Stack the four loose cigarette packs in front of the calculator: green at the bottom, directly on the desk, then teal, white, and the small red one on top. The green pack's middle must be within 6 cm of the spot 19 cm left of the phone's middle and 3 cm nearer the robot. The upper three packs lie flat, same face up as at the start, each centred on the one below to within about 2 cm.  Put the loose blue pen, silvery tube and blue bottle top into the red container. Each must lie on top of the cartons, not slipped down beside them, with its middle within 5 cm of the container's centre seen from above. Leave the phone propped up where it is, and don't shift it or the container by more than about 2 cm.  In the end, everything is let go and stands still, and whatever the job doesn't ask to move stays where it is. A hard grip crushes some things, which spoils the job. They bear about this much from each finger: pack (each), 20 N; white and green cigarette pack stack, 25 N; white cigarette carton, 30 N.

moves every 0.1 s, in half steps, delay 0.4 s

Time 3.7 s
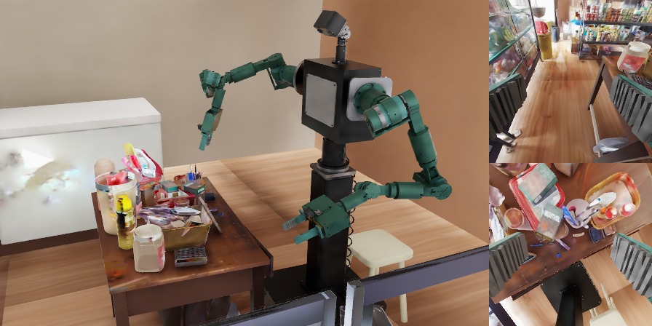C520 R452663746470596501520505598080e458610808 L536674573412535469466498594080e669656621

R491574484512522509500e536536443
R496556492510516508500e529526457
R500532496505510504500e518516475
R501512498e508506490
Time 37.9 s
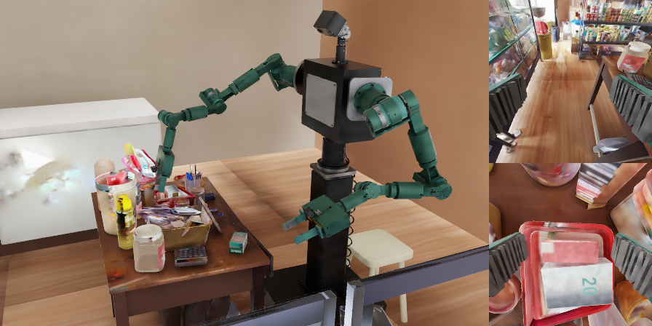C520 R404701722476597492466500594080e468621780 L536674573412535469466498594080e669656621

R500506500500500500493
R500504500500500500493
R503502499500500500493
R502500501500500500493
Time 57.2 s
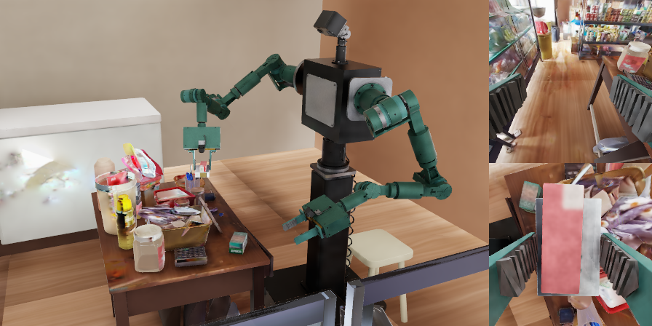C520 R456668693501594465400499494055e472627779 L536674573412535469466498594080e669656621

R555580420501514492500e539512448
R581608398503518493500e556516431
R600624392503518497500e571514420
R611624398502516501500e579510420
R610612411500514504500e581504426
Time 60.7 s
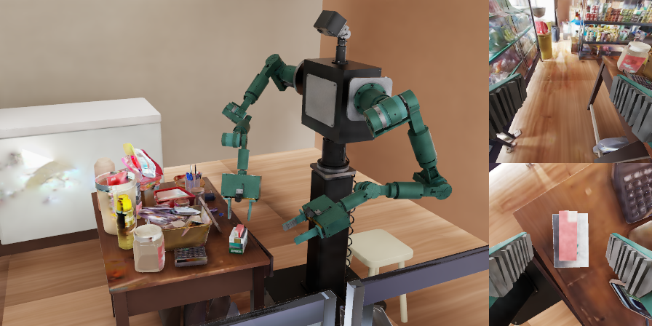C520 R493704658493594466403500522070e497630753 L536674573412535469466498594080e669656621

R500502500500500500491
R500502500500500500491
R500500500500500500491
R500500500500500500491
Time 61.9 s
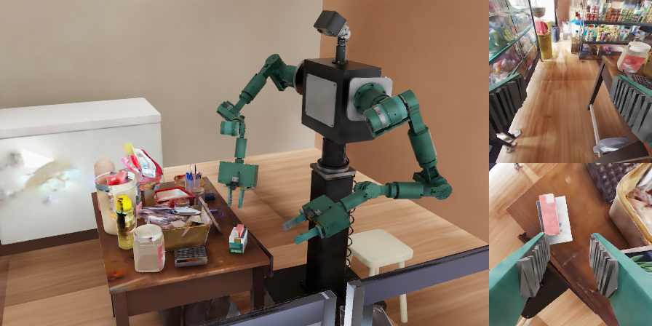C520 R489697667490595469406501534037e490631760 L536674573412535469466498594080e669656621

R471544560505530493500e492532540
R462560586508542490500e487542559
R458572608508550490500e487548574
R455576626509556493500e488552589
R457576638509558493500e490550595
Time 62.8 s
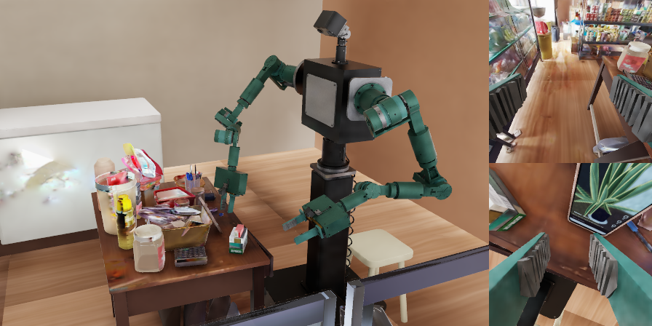C520 R479715696487597481433506574037e487644779 L536674573412535469466498594080e669656621

R491518554504518501500e502510535
R497506520502506501500e500502511
hold
hold
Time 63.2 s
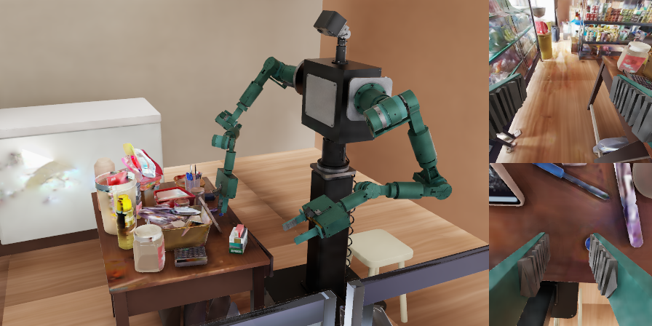C520 R473727722484598492464502593037e487651797 L536674573412535469466498594080e669656621

hold
hold
R500502500
R499504502
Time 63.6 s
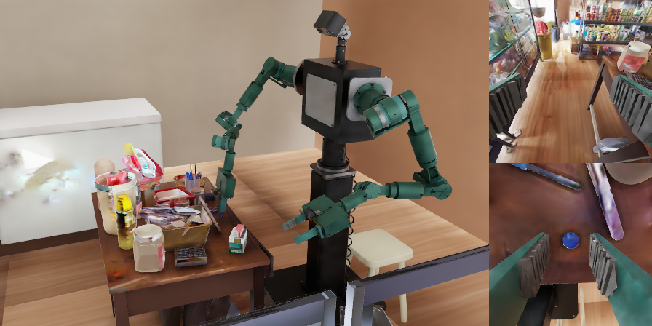C520 R472729727483598494469500595037e487652801 L536674573412535469466498594080e669656621

R499506502
R500506500
R500504500
hold
R500504500
R500506500
R500506500
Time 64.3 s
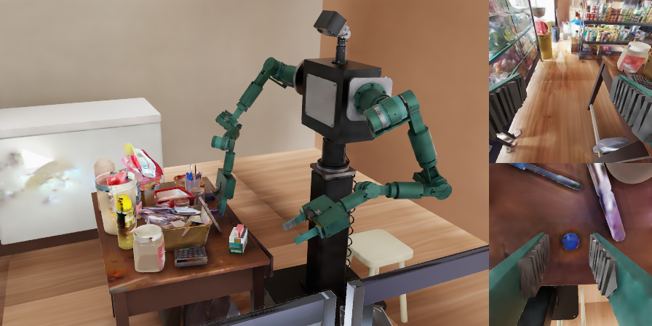C520 R472729727483598494470500595037e487652801 L536674573412535469466498594080e669656621

R500504500
R499504502
R500506500500500500495
R500506500500500500495
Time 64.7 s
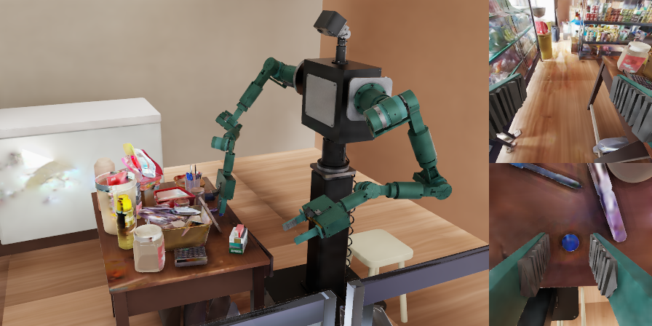C520 R472730727483598494470500595037e487652801 L536674573412535469466498594080e669656621

R500504500500500500494
R500504500500500500495
hold
R502504501
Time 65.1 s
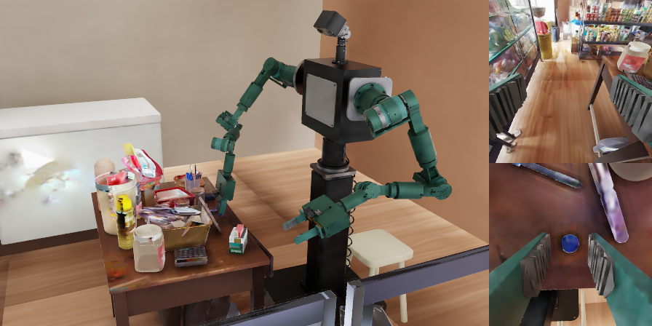C520 R472731727483598494470500595034e487653801 L536674573412535469466498594080e669656621

R502506501
R500506500
R500504500
R500504500
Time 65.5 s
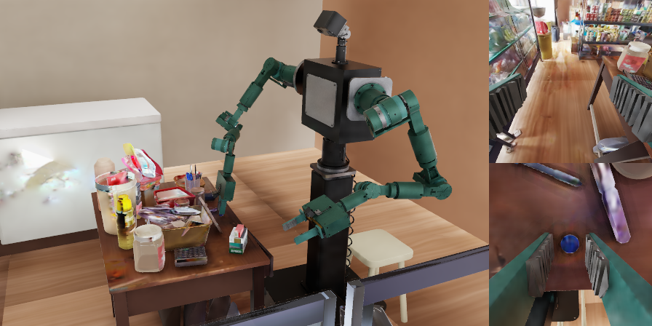C520 R472732727483598494470500595030e487653801 L536674573412535469466498594080e669656621

R500506500
R500506500
hold
R500502500
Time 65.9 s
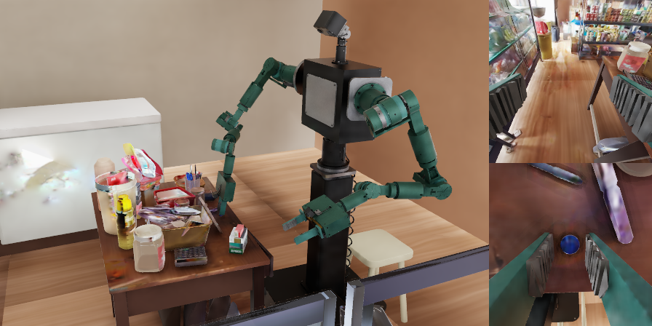C520 R472733727483598494470500595030e488653801 L536674573412535469466498594080e669656621

R500504500
R500504500
R500504500
R500504500
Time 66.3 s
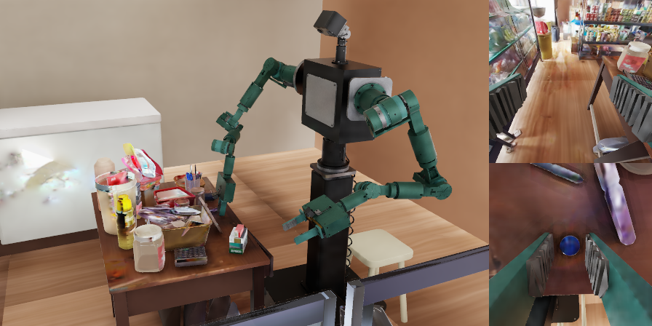C520 R472734727483598494470500595030e488653801 L536674573412535469466498594080e669656621

R500504500
R500504500
R502504501
R500504500
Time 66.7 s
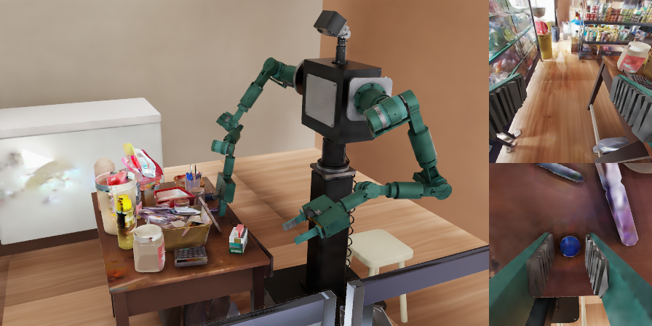C520 R472734727483598494470500595030e488654801 L536674573412535469466498594080e669656621

R500504500
R500504500
R501504498
R500500500
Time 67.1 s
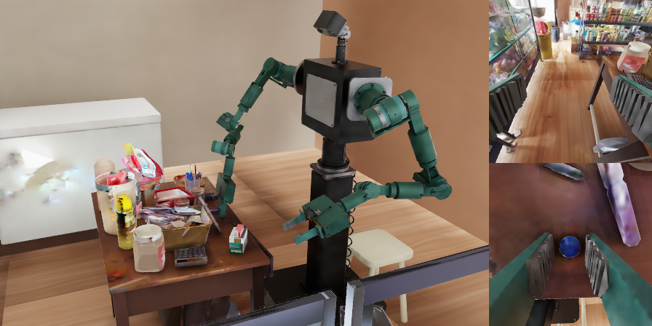C520 R472735728483598494470500595030e489654801 L536674573412535469466498594080e669656621

hold
hold
hold
R501500498500500500495
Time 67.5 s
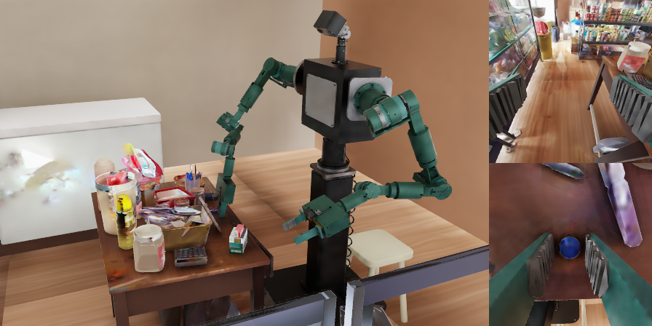C520 R472735728483598494470500595030e489654801 L536674573412535469466498594080e669656621

R501500498500500500495
R501500498500500500493
R501500498500498500493
R501500498500498500493
R502500501500500500493
R502500501500500500493
R500500500500500500493
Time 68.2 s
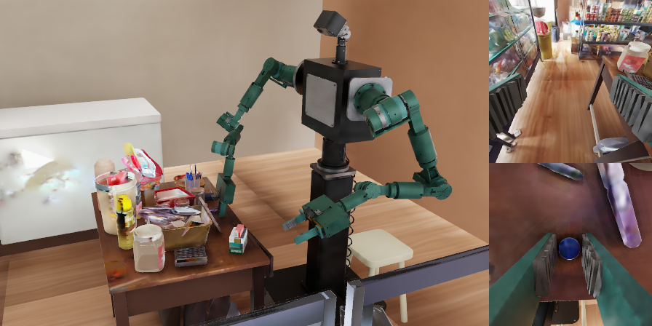C520 R471735727483598495470500595023e489654800 L536674573412535469466498594080e669656621

R500500500500500500495
R500500500500500500507
R500496500
R500492500
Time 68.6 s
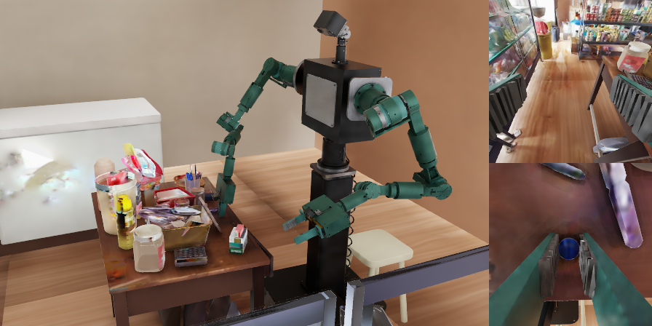C520 R471735727483598494469500595019e489654800 L536674573412535469466498594080e669656621

R494456498
R488422493
R470414484
R459418478
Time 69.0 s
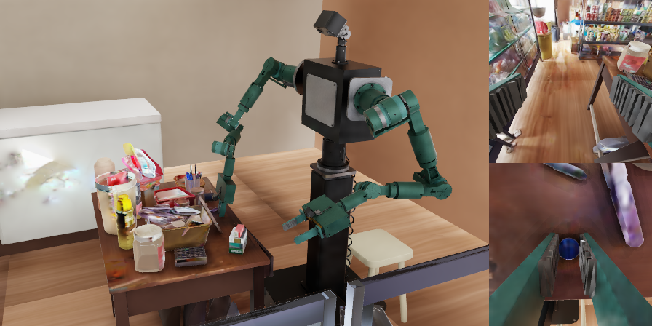C520 R472735727483598494469500595019e488653800 L536674573412535469466498594080e669656621

R453420476
R453420476
R455418477
R455418477500498500500
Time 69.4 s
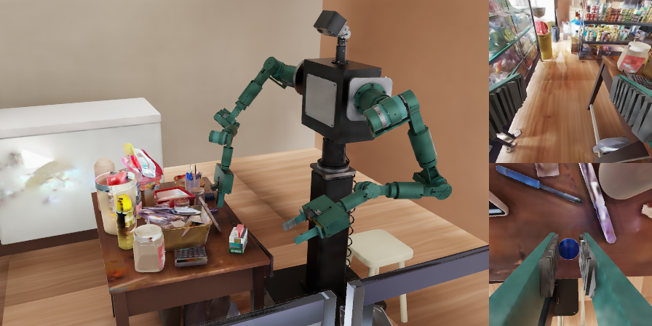C520 R469720725483598494469500595019e483649798 L536674573412535469466498594080e669656621

R473454488
R493488495
hold
hold
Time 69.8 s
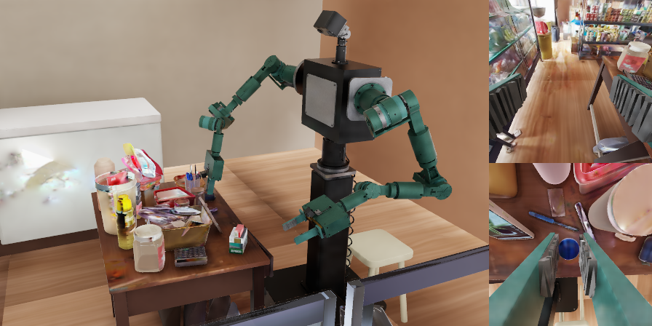C520 R459703721483598495469500595019e477641793 L536674573412535469466498594080e669656621

hold
R487500501e498498499
R454502504e494492500
R413502510e487484500
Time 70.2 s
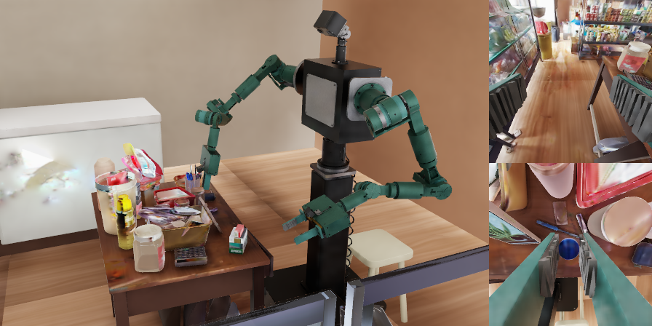C520 R456699719483598494469500595019e475637791 L536674573412535469466498594080e669656621

R384502519e483478500
R376502530e480476501
R379502538e482474504
R395504542e482476502
R422504537e486482503
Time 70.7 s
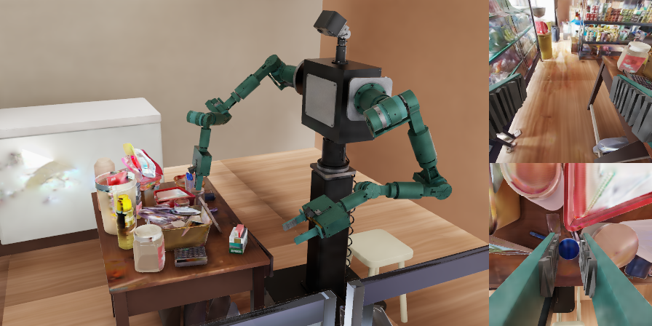C520 R444700721484599495468500595019e473635791 L536674573412535469466498594080e669656621

R455502524e492490504
R481500510e497496501
hold
hold
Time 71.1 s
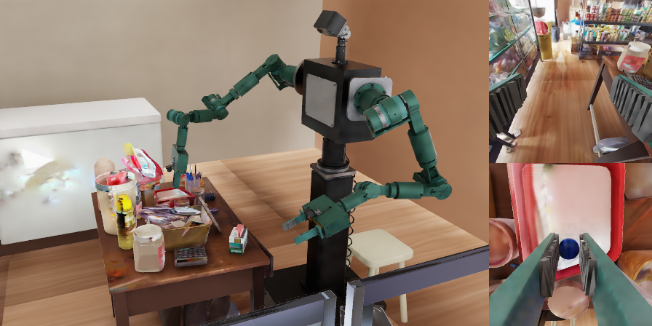C520 R420701729484599495468500595019e470630791 L536674573412535469466498594080e669656621

hold
hold
R499512502
R498524506
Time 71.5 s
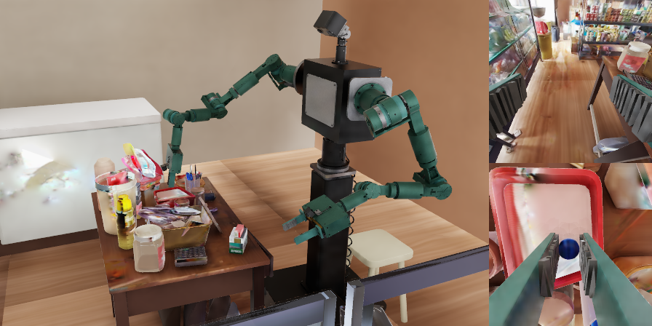C520 R415701732483598495469499595019e469629792 L536674573412535469466498594080e669656621

R498526506
R499520504
R499516502
R499516502
R500512500
R500508500
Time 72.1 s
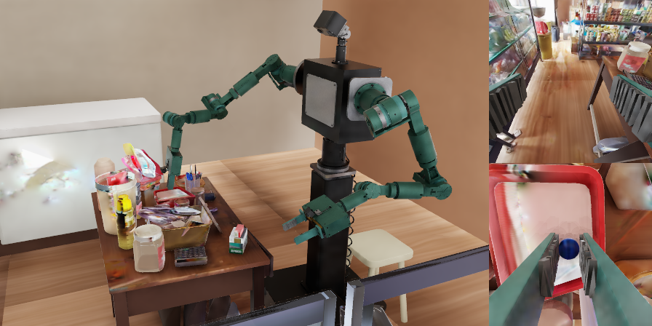C520 R414705732483598495469500595019e469630792 L536674573412535469466498594080e669656621

R500504500500502500514
R500500500500502500511
hold
hold
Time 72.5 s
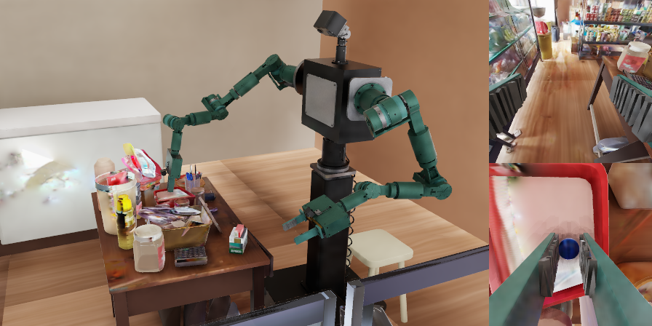C520 R414708732483598495469500595019e470631791 L536674573412535469466498594080e669656621

R500480500
R500462500
R531448497499496502500
R560436494498492506500
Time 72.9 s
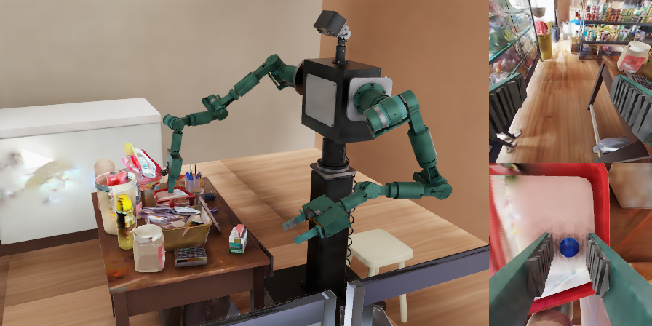C520 R414708732483598495469500595031e470631791 L536674573412535469466498594080e669656621

R572438495498490506500
R580446498500490506500
R582446497499488508500
R584446493497488507500
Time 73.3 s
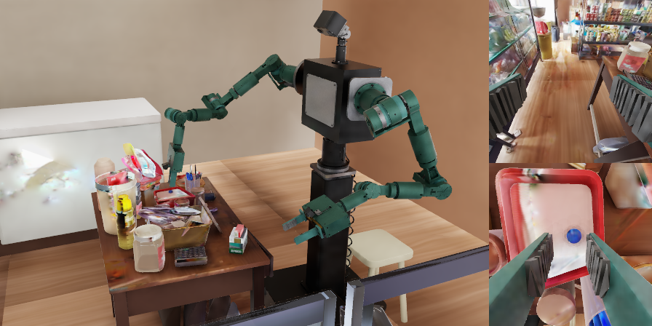C520 R418698731481598493467500595031e469631794 L536674573412535469466498594080e669656621

R581446494498490506500
R582444492500488506500
R582444492500488506500
R582444492497488507500
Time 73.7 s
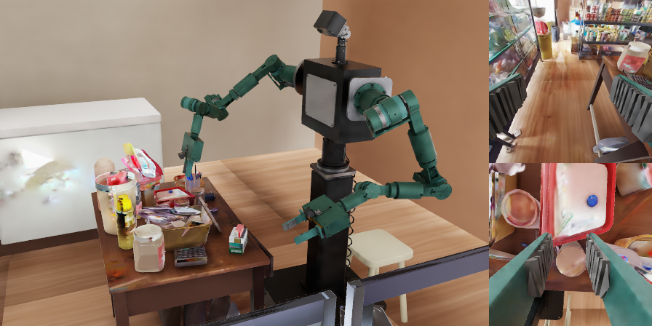C520 R436685729477597490460500592031e470634800 L536674573412535469466498594080e669656621

R582442492497488507500
R582444492498490506500
R583442488497490507500
R584442491499488508500
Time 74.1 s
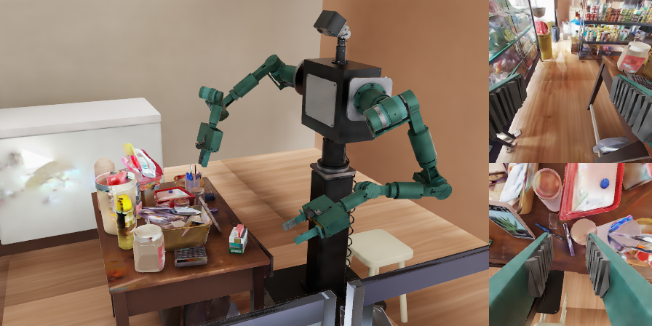C520 R454674729473596487453499588031e470634798 L536674573412535469466498594080e669656621

R547468494499492504500
R510492497e495490496
Re492492504
hold
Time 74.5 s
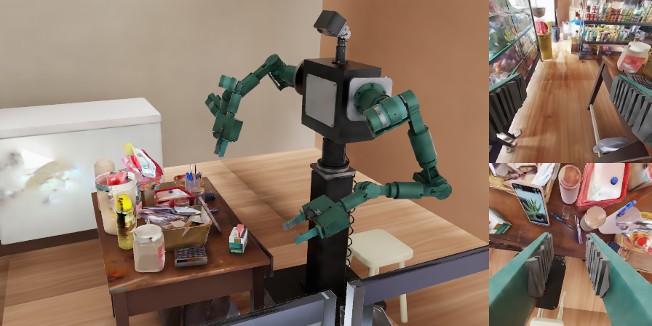C520 R473661727469594484446497584031e472632789 L536674573412535469466498594080e669656621

hold
hold
R499508497e500504504
R494532493499500497500e506520519
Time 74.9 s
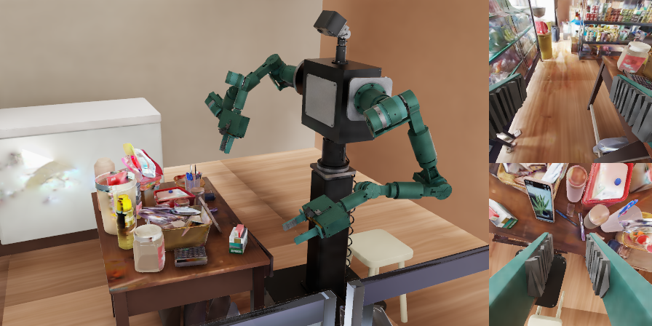C520 R477659726469593482444497583031e472630785 L536674573412535469466498594080e669656621

R488564493497500497500e512540541
R481592495494500498500e520554561
R476614502494500500500e528562574
R475630514497498503500e536564586
R476636530500494506500e540560592
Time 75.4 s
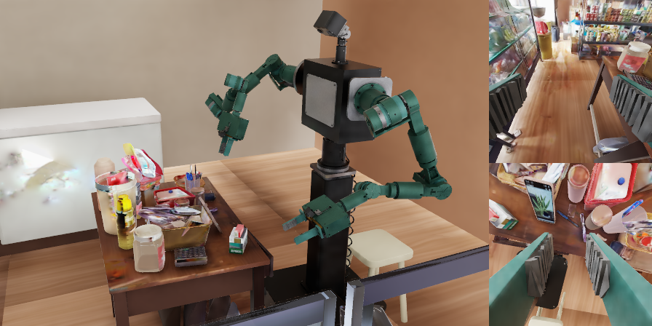C520 R475663725470593481444499583031e473633789 L536674573412535469466498594080e669656621

R482636542500492506500e545552596
R489628553501490509500e546542594
R496614556505486510500e543530584
R502594552505486510500e538520570
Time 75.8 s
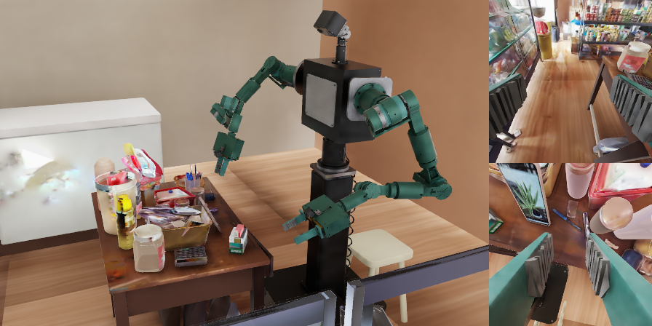C520 R470688726469592477442501582031e479646804 L536674573412535469466498594080e669656621

R504570542502490507500e528512555
R505542527503492503500e517506534
R502514511e507502511
R501502503
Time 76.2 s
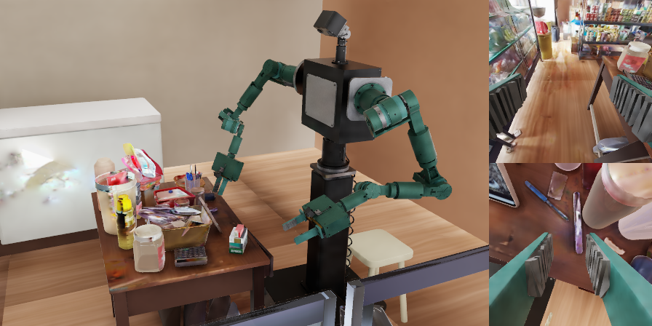C520 R467714736464590475435496576031e488654822 L536674573412535469466498594080e669656621

hold
hold
hold
R495510496
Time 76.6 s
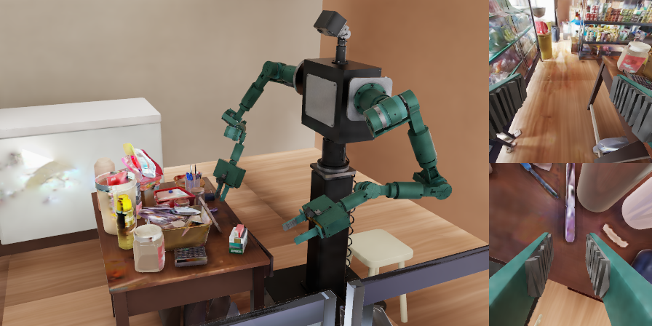C520 R469722741464590475432493573031e492656829 L536674573412535469466498594080e669656621

R489520494
R488524493
R488524491
R488522491
R488522491
R490520492500502500500
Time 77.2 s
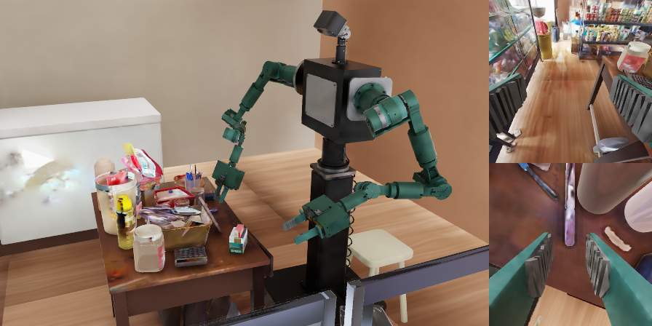C520 R467725740463590475432493573031e492656829 L536674573412535469466498594080e669656621

R491518495
R493520495
R493516495500500500495
R494510493500500500495
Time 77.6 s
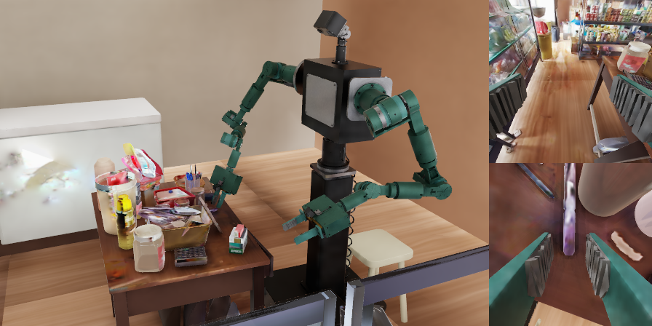C520 R465730739463590475432493573031e493657827 L536674573412535469466498594080e669656621

R497506497500500500493
R500504500498500499493
R500502500500500500493
R500502500500500500493
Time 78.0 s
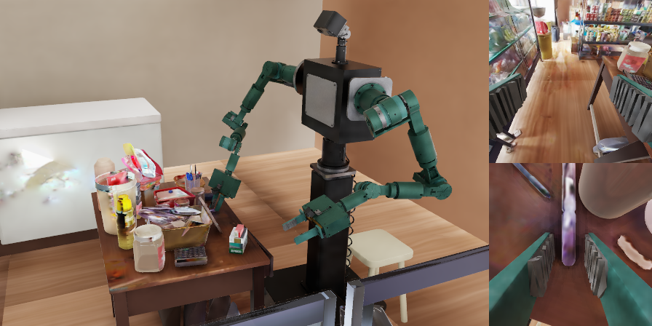C520 R463733738463590476433493574028e494658826 L536674573412535469466498594080e669656621

R500502500500500500493
R500500500500500500493
R500500500500500500494
R499500502500500500495
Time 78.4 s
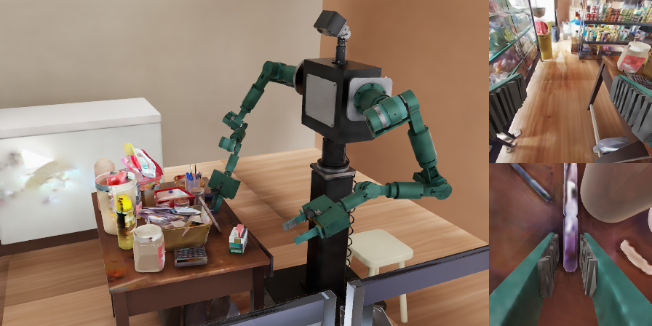C520 R462734737463589475433493574019e494658825 L536674573412535469466498594080e669656621

R500500500500500500495
R500500500500500500495
R502496501500500500507
R504492501
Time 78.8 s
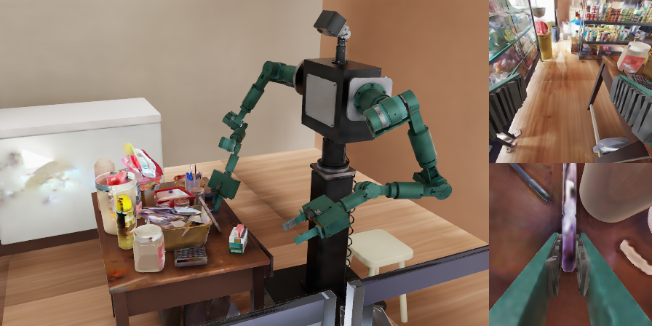C520 R462734737463589475433493574013e494658825 L536674573412535469466498594080e669656621

R521460491
R537428480
R540416474
R540416474
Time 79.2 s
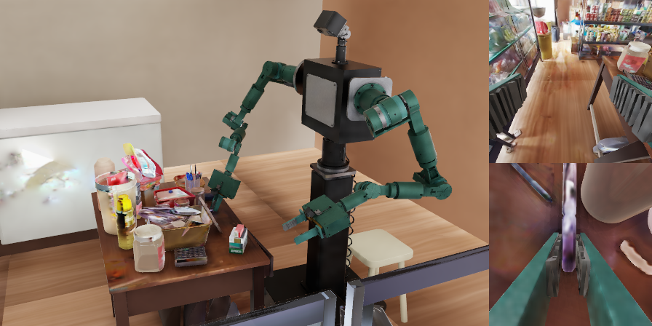C520 R463733737463589474432493573013e494658825 L536674573412535469466498594080e669656621

R520412480498508499500
R500408483496516499500
R481408487496520499500
R470410489496522499500
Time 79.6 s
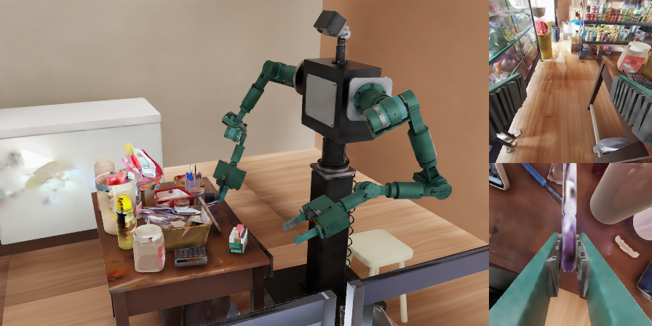C520 R470719733463590475433493574013e492657821 L536674573412535469466498594080e669656621

R481448493498514499500e473478471
R497486497e486488493
R500500500
hold
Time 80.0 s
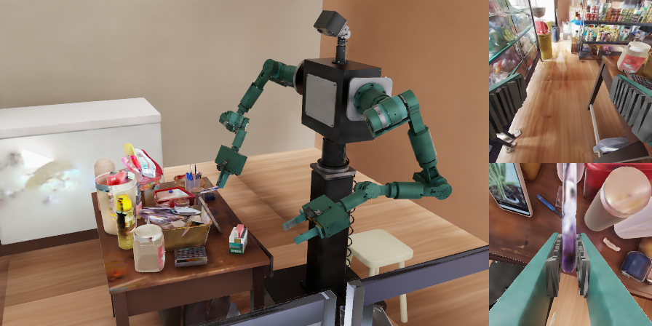C520 R469699731461590478442495581013e489655812 L536674573412535469466498594080e669656621

hold
R489502496e499498497
R458504487499508502500e494494487
R422508475501516503500e488488470
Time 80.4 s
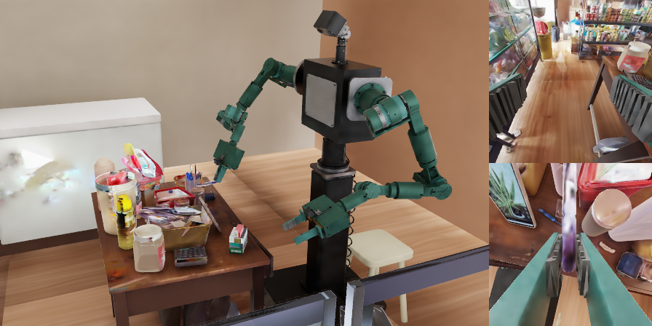C520 R468694729461589478445496584013e486653808 L536674573412535469466498594080e669656621

R396510470501520503500e484482458
R387510471502522501500e483478455
R391510478502522501500e483476453
R406508484502520501500e486476458
R428508492501516498500e489480466
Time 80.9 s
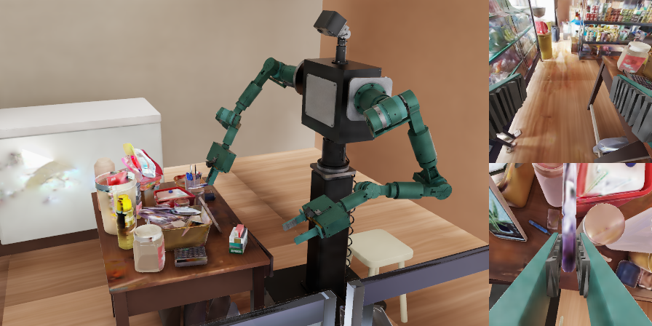C520 R456697726458589483452494588013e484651804 L536674573412535469466498594080e669656621

R457504495500508500500e494488481
R484502498e498496493
hold
hold
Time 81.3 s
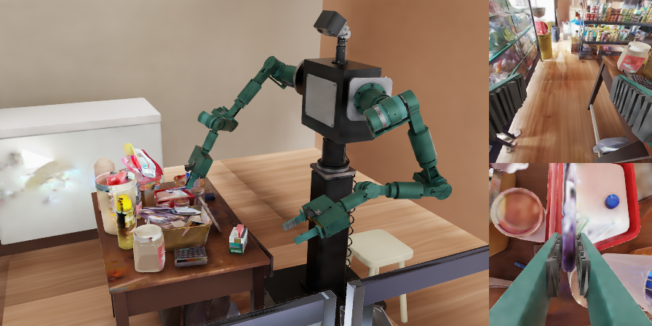C520 R434699723456590492467493594013e481646796 L536674573412535469466498594080e669656621

hold
hold
R498512499
R496524499
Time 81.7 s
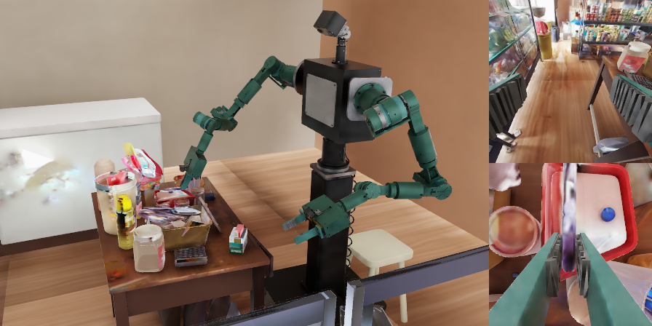C520 R430700722456589493469493595013e481645794 L536674573412535469466498594080e669656621

R496526499
R498520499
R498516499
R498514499
R500512500
R500508500
